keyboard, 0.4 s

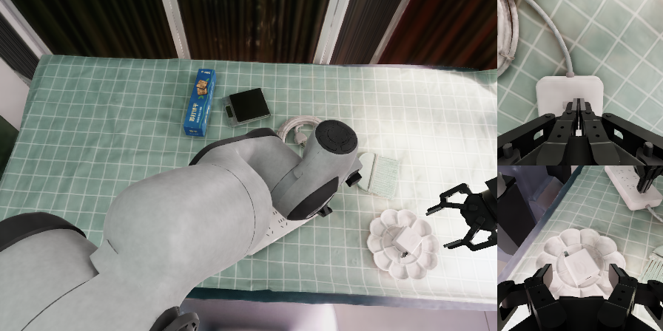R 424 760 171, -67 71 -22, -30 1 95, 68. L 138 805 248, 1 100 -2, 51 -3 -86, 1. Camera 860, -1 92 40, 100 1 0

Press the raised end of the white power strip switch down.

R> x1 L> x1
